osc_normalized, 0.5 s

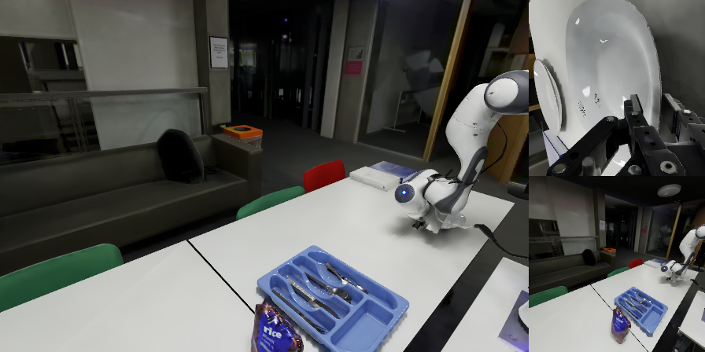R 434 -316 36, -4 -81 -59, 2 59 -81, 27. Camera 83 894 654, 72 -58 -38, -62 -78 3

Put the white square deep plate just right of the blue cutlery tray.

[0.002, 0.004, 0.001, 0.004, 0.004, 0.000, 0.40]
